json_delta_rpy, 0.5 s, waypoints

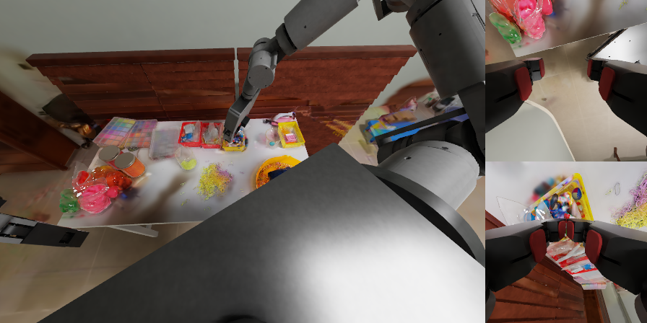R 614 -261 63, 27 15 -95, -49 87 -1, 11. L 447 370 218, -1 1 -100, -71 -70 0, 106. Base. Head -32 58. Camera 131 -31 688, 44 -28 -85, -53 -85 0

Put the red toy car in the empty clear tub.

{"right": {"position": {"x": 3.4, "y": 3.2, "z": -11.7}, "rotation": {"roll": 0.4, "pitch": -0.4, "yaw": 0.0}, "grip": 0.02}, "left": {"position": {"x": 0.0, "y": -0.1, "z": -0.2}, "rotation": {"roll": 0.0, "pitch": 0.0, "yaw": -0.1}}, "head": {"pan": 0.0, "tilt": -0.1}}
